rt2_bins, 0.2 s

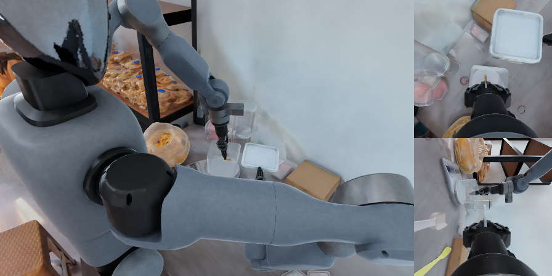R 482 -140 167, 81 59 1, 0 -1 100, 9. L 526 45 85, 10 -11 -99, -81 -59 -2, 6. Camera -121 -455 787, 59 55 -60, 69 -72 1

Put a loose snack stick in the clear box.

0 128 128 128 128 128 128 255 129 127 118 128 128 128 243
